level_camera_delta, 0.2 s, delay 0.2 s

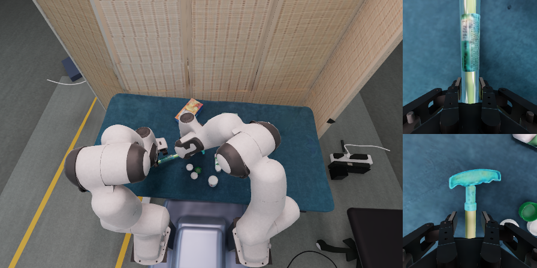R -66 1163 591, 1 100 -1, 37 -1 -93, 40. L -262 1157 512, 0 100 0, 37 0 -93, 27. Camera 1208, 0 86 52, 100 0 0

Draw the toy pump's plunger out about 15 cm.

R501500501500500500461 L500500500500499500473
